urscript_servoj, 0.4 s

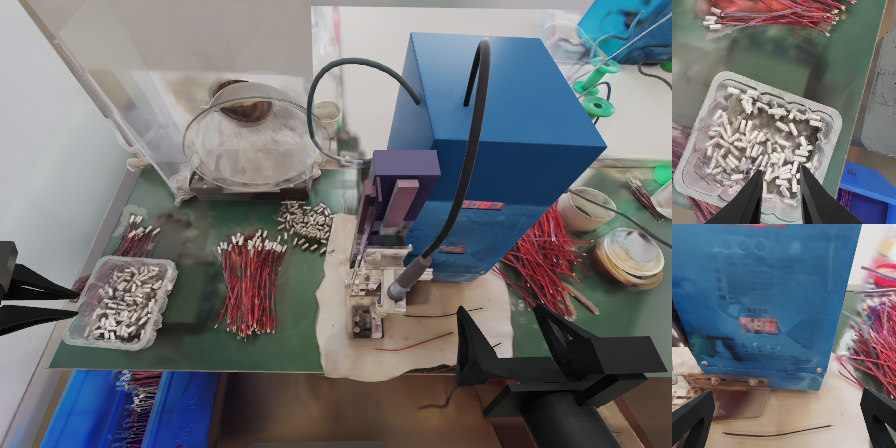R joints 31 -5 -2 125 -4 -27 0, 448 -244 152, 92 1 -38, 2 -100 1, 89. L joints 5 61 -25 -105 8 28 59, 472 294 116, 13 -49 -86, -97 -26 0, 23. Camera 394 -43 478, 47 -2 -88, -1 -100 2
servoj([0.5327, -0.0787, -0.0382, 2.1790, -0.0754, -0.4720, 0.0015]) # right
rq_move(2) # right
servoj([0.0823, 1.0598, -0.4347, -1.8262, 0.1343, 0.4891, 1.0225]) # left
rq_move(189) # left

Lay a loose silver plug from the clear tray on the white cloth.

rq_move(3) # right
servoj([0.2417, 1.0494, -0.5676, -1.7311, 0.0020, 0.2608, 1.2208]) # left
rq_move(210) # left
